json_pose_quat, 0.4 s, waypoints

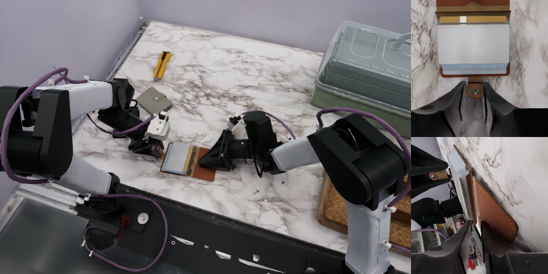R 204 115 20, -9 91 -41, 1 -42 -91, 12. L 190 244 39, 5 -74 -67, -100 -7 1, 20. Camera -119 0 714, 49 16 -85, 30 -95 -1
{"right": {"position": [0.204, 0.115, 0.020], "rotation": [0.540, -0.841, -0.028, 0.036], "gripper": 0.012}, "left": {"position": [0.190, 0.244, 0.039], "rotation": [0.278, 0.670, -0.621, 0.295], "gripper": 0.020}}

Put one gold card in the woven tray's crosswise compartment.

{"right": {"position": [0.207, 0.122, 0.012], "rotation": [0.536, -0.843, -0.025, 0.030]}, "left": {"gripper": 0.011}}
